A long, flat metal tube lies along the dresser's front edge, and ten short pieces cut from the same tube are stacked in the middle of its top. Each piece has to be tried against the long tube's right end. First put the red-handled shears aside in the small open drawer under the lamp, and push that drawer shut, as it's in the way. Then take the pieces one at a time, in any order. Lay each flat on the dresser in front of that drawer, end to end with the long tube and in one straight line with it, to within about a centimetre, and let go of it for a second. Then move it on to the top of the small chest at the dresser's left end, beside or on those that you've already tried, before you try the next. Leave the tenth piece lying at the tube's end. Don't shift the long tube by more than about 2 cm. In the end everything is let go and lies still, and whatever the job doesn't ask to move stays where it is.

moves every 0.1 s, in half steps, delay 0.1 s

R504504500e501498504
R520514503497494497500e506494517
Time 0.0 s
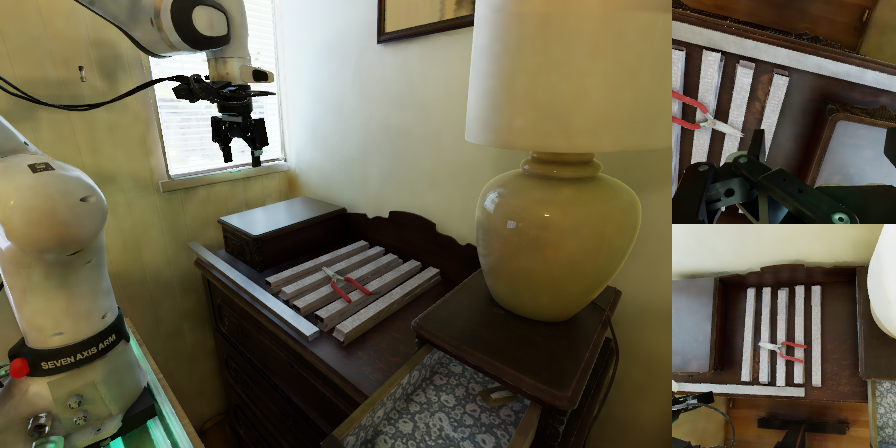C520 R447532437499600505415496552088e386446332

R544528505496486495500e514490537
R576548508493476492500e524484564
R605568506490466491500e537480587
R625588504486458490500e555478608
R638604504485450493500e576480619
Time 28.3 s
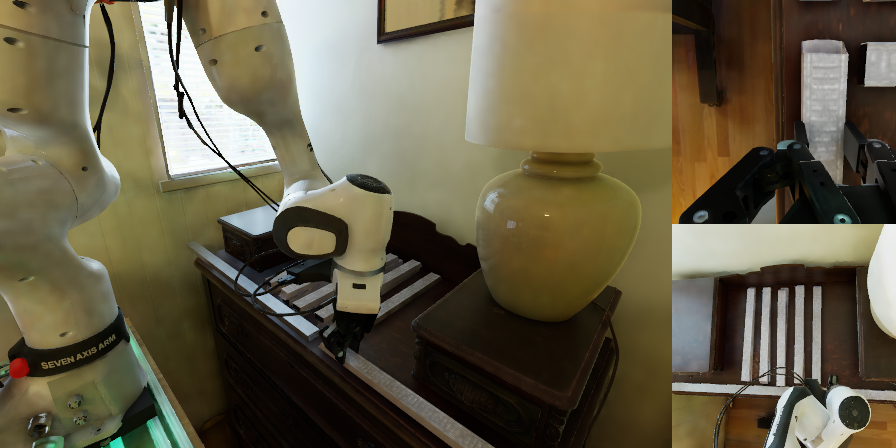C520 R503611376491599511572499570032e444453355

R489496500
R490498502
R492498501
R496498501
hold
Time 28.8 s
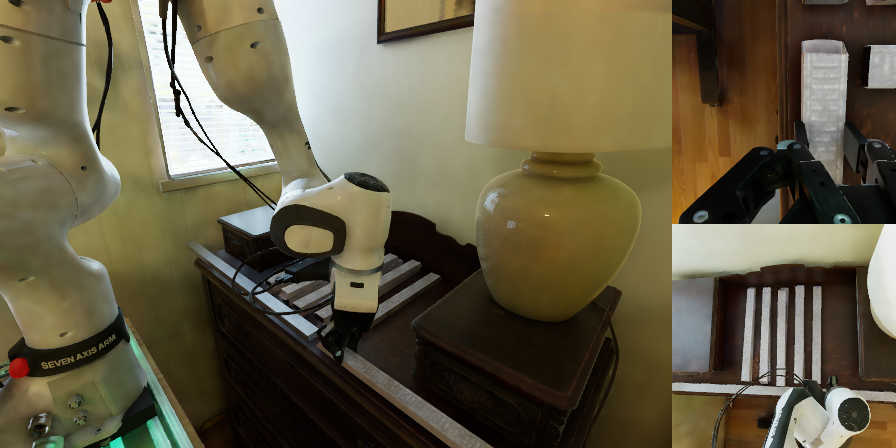C520 R502611375490599511572499570032e443453355

hold
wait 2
R493506511
R484508521
R479512525498498501490
R478512527
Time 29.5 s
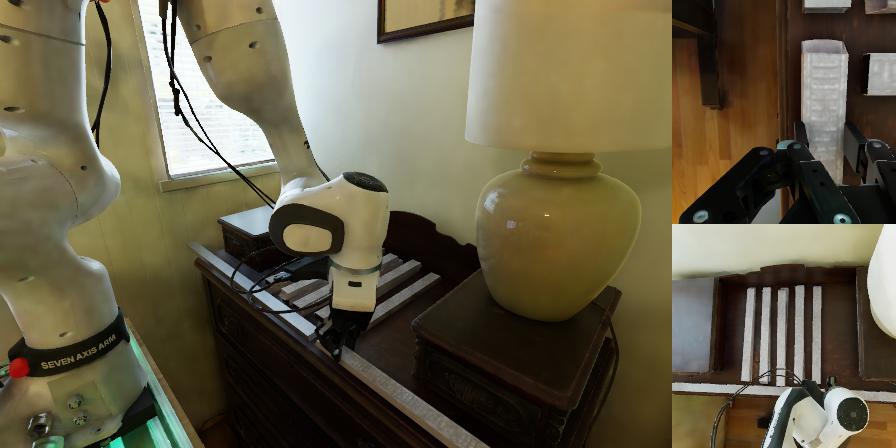C520 R500611377489599512572499570032e443453355

R488510519
R496508512
R503506507
R504506505
R504506505
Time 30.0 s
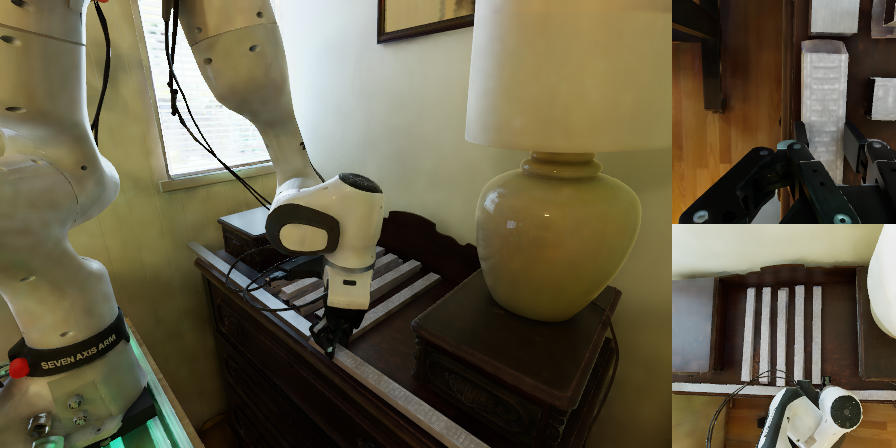C520 R497611379488599512570500572032e443453356

R504506505499504496490
R504506505499504496515
R503504503499502498515
R503504501500502500515
R502504499500502500508
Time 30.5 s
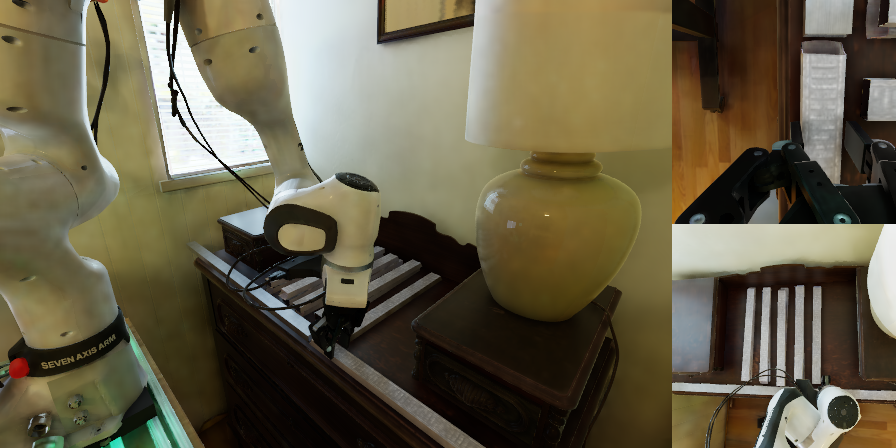C520 R498611380490599511571499570042e443453357

R501504497
R501504497
R501504497
R501504497
R500504500
hold
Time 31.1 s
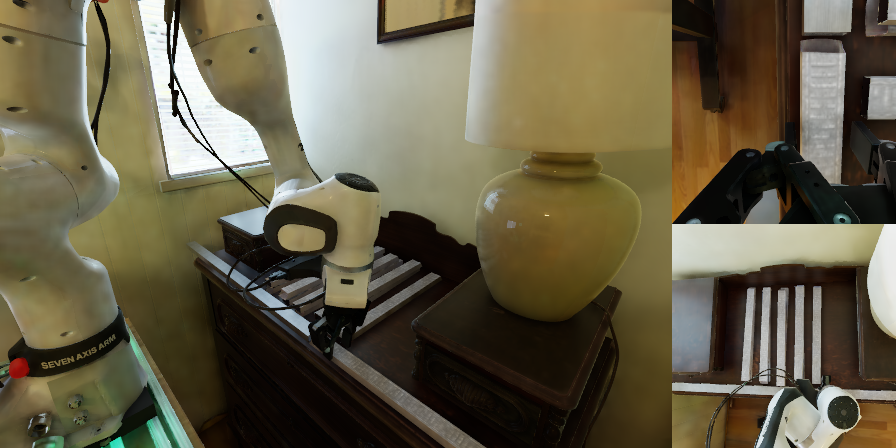C520 R498612380490599511572499570046e443453357

hold
R503504501
R503506501
R503510501
R503510501
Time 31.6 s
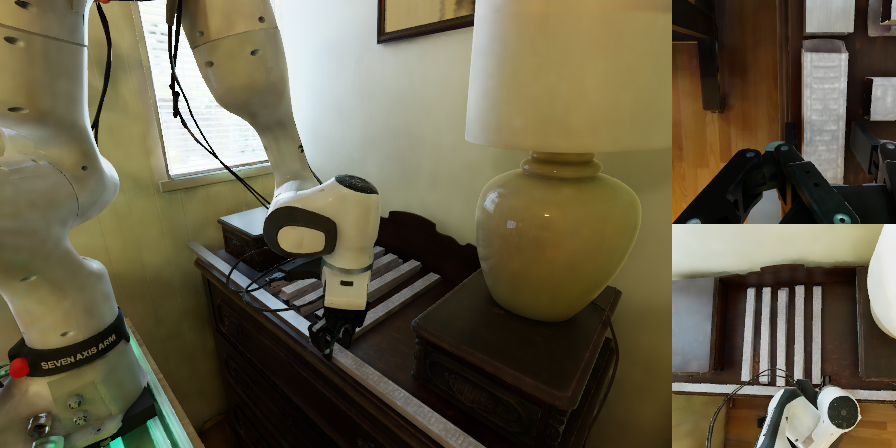C520 R498612379490599511572500570046e444453357

R503508501
R503504503
R505502502
R505500502
R505500502
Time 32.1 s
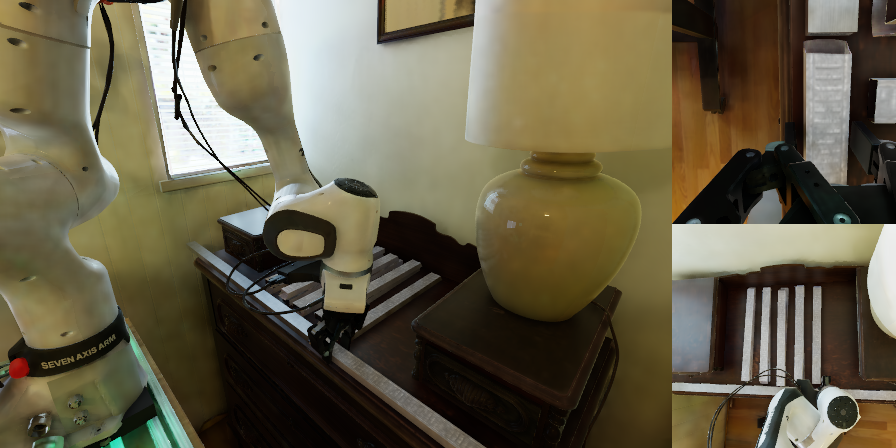C520 R497614380490599511572500570046e445454357

hold
hold
hold
hold
hold
R499500498500498500460
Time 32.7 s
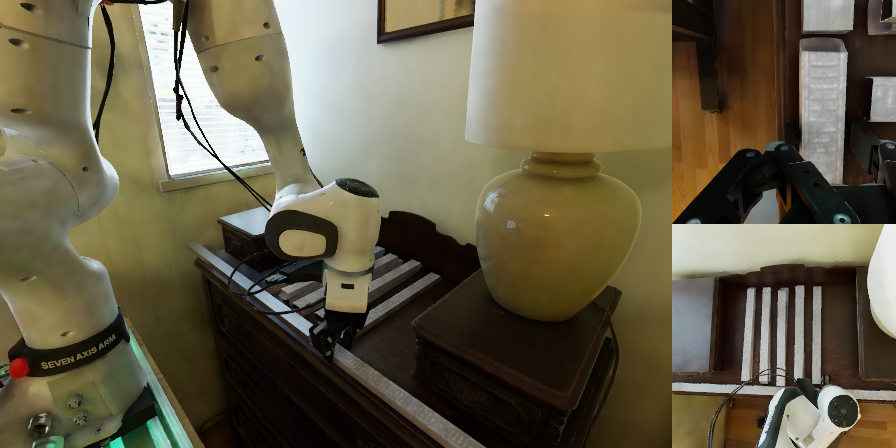C520 R498614380490599511572499570046e445454357

R499500498500498500460
R499500498500498500460
R500500500500498500466
R499500498500498500468
R499500498500498500468
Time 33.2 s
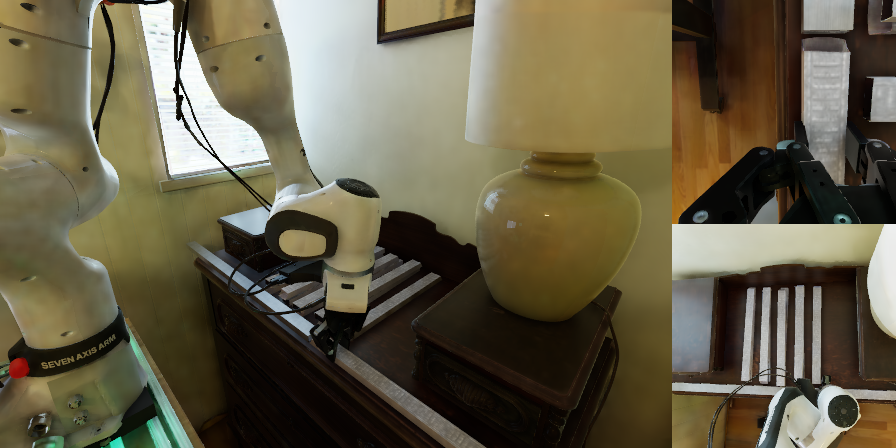C520 R498614380490599511572499570032e445454357

R499500498500498500468
hold
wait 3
R498470494
R498440490
R480390503
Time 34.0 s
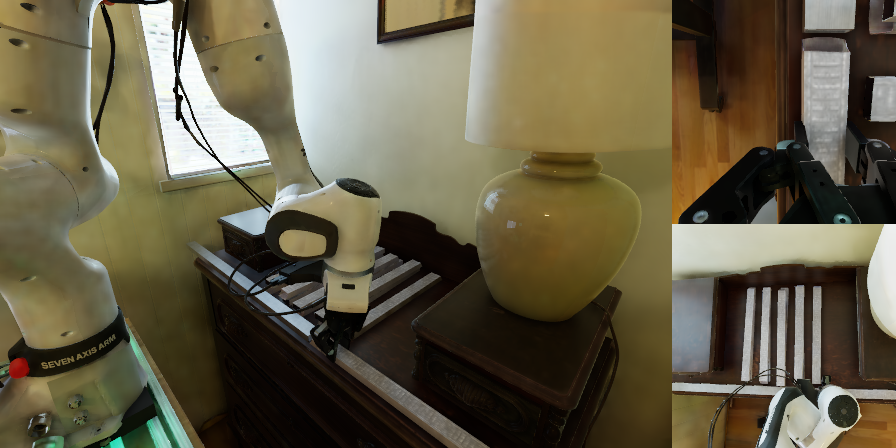C520 R498613380490599511571499571032e443453357

R462348518
R427334551
R395338580
R369356600497500497490
R358374606494496496490
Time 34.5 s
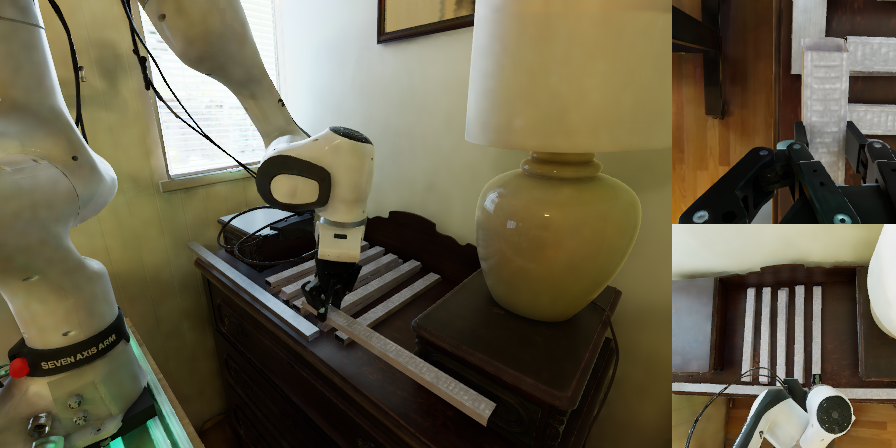C520 R492592388487598513569499572032e422445357

R359396608494488496490
R364410610496480495490
R370430615496468495490
R376446621496458495490
R383464627496448495490
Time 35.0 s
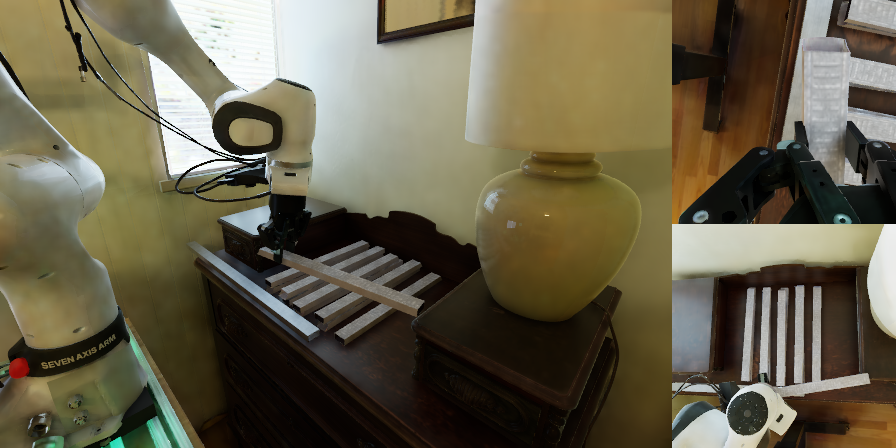C520 R467575413486598511555499584032e395443357

R388474636497440497490
R391480643497434499490
R396484650498430501490
R399488653496426501490
R402492654496424501490
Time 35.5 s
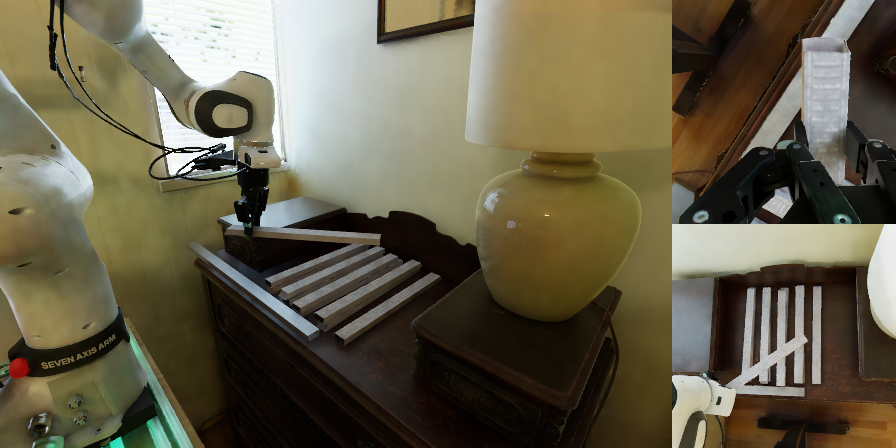C520 R445571440487599504515498599032e392443358

R403494658497424503490
R402494660497424503490
R401494665496424506490
R398494668496424506490
R401504665496428506490
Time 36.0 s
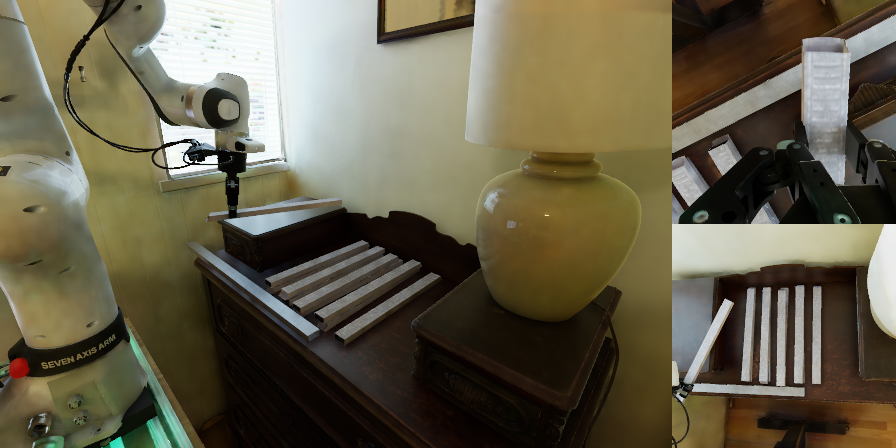C520 R425569467489599496464500593032e407445370

R404514662498434505490
R429546629498452505490
R449572598498468505490
R477576560497484503490
R496568536496494501490
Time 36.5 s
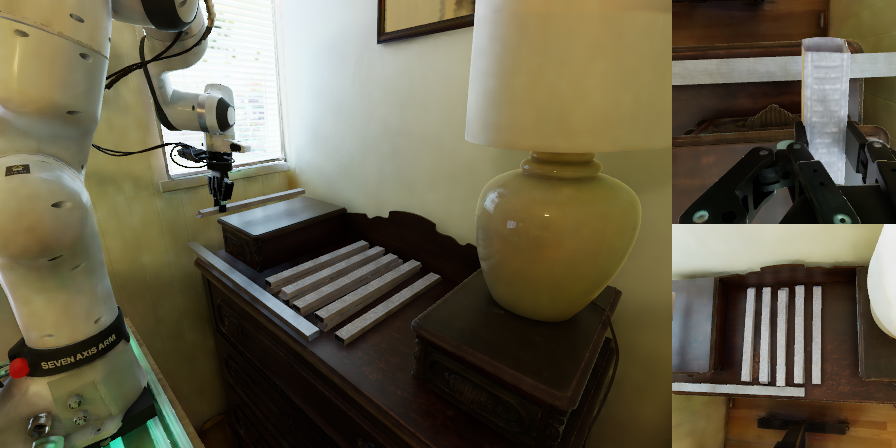C520 R410575490489599491431499573032e424455389

R503538526
R505512524
R501496521505506496490
R502490516504506494490
R501492515504506494490
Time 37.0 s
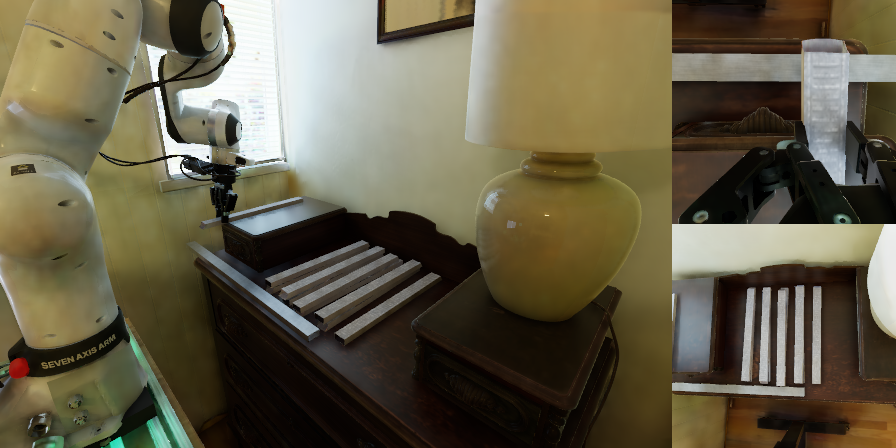C520 R409583492487598488429499571032e430461396

R502492512502504495490
R503496507
R503498503
hold
hold
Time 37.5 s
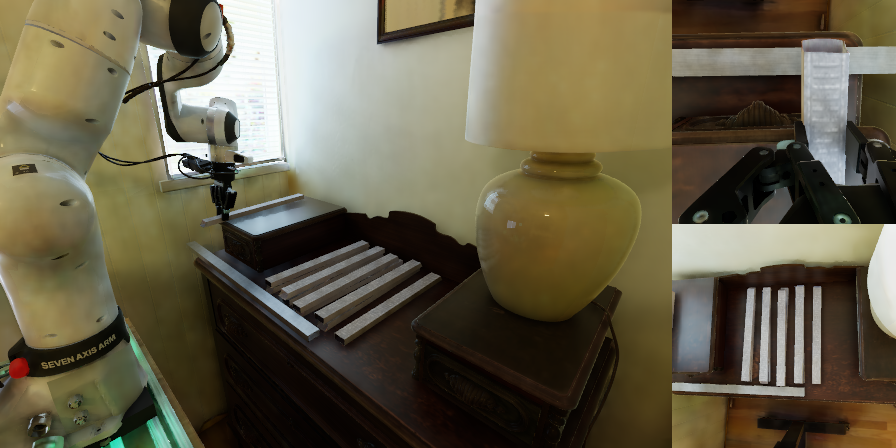C520 R409582494489599490431500572032e429461396

hold
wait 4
R499502498499500503490
R499502498499500503514
R499502498499500503514
R499502498499500503514
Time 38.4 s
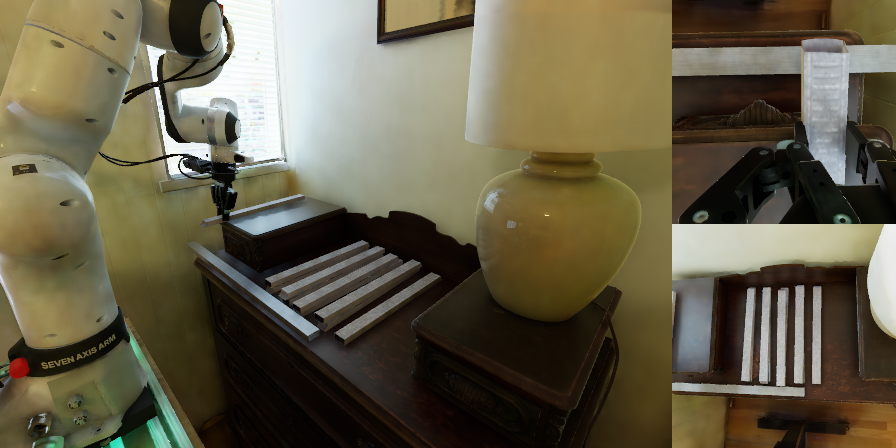C520 R410582494489599490431500572035e429461396

R499502498499500503508
hold
hold
hold
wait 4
R504468492
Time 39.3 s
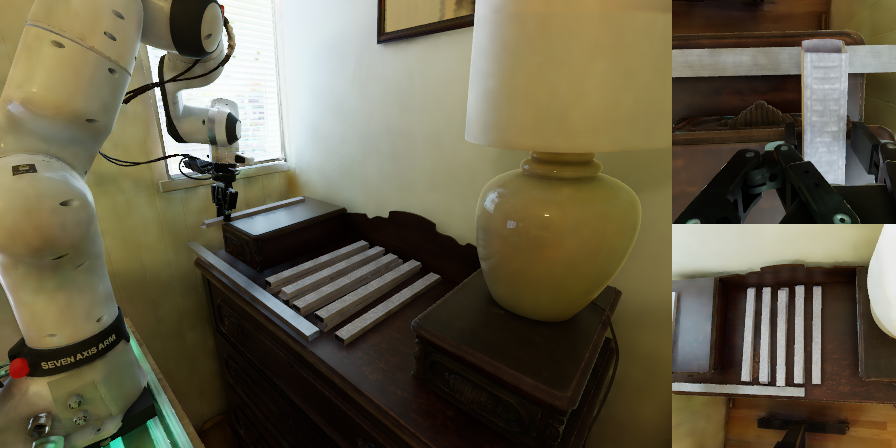C520 R410582493488599489431500573047e430461396

R512438487
R553436448
R593442412
R628472373498498494500
R642500349497498493500
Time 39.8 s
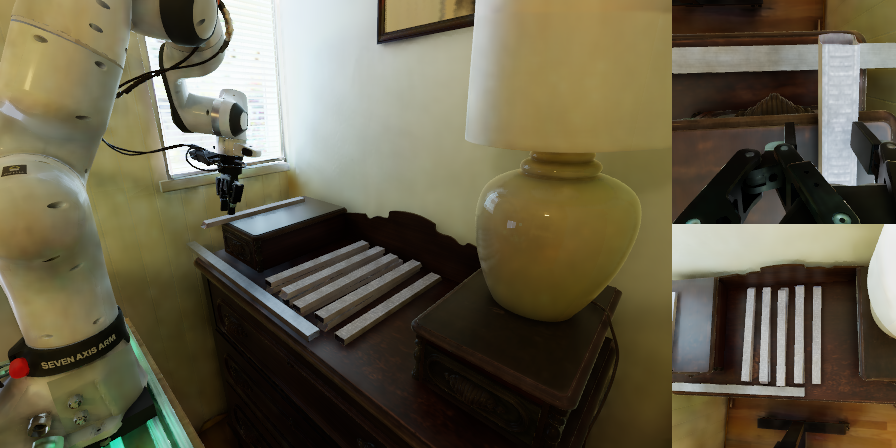C520 R417575490485598490432497573047e429457390

R645518339499498492500
R639526341501498491500
R639526346503498490500
R640526348503498490500
R639524352503498490500
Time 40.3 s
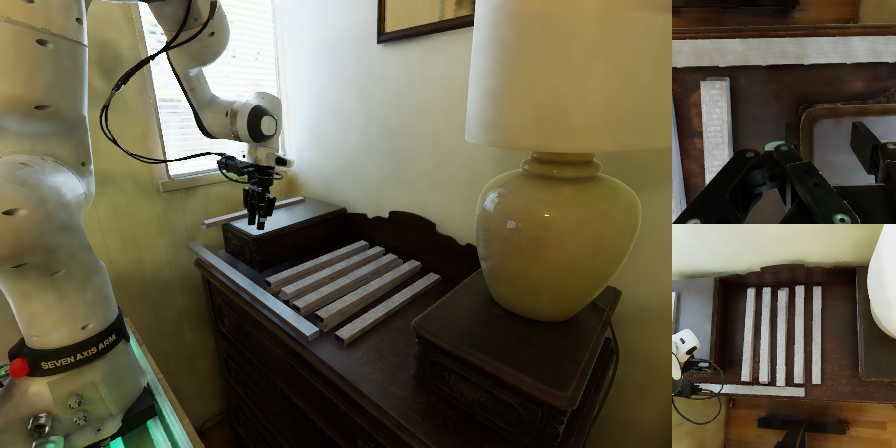C520 R445580464484598488431497573047e427450377

R640522354501498491500
R637522357502498493500
R636522362502498493500
R637524364502498493500
R637526364501498491500
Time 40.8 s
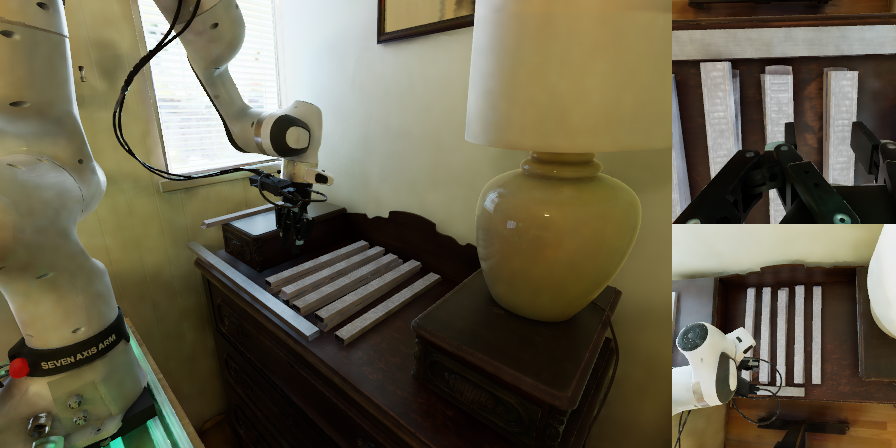C520 R472585438484598489432497573047e428448369

R638528365499496492500
R637534368500494494500
R632548378500494494500
R629560388500494496500
R609576415
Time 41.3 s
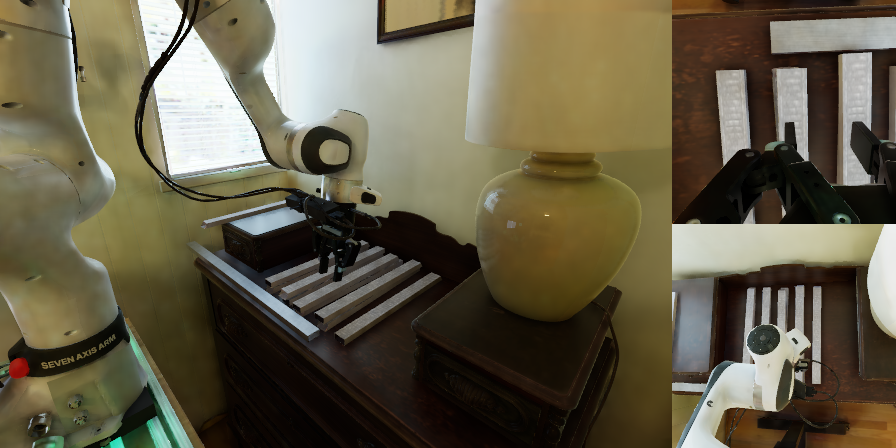C520 R498591411486598489433499574047e435450364

R590586437
R558582468
R536574489
R522548502
R515524507
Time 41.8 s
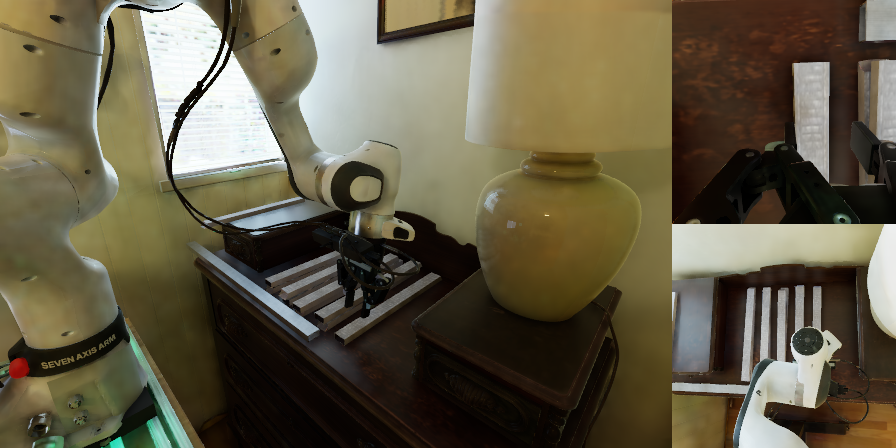C520 R510604400485598489432498574047e448456361

R513508506498496494500
R512500504498498494500
R510498503498498494500
R510500503498498494500
R507500502
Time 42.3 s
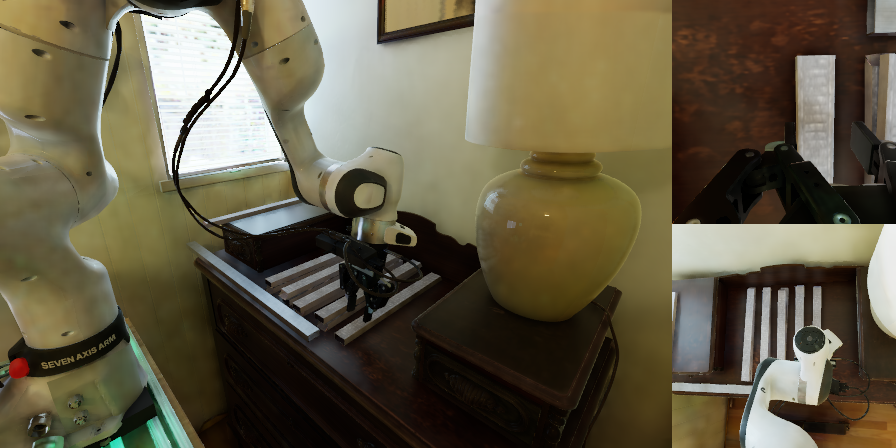C520 R511606400485598490432497573047e451458361

R504500500
hold
hold
hold
hold
